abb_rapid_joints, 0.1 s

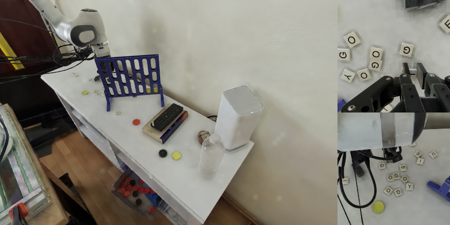R joints 41 50 -14 -110 27 156 73, 534 253 32, -1 0 -100, 91 41 -1, 17. Camera 182 -579 569, 50 51 -70, 70 -71 -3
MoveAbsJ [41.0,49.6,-14.2,-109.6,27.3,156.1,72.8], vmax, fine, tool0;
g_MoveTo 17.5;

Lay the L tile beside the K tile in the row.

MoveAbsJ [49.1,46.2,-16.9,-112.0,27.4,154.5,84.1], vmax, fine, tool0;
g_MoveTo 0.0;
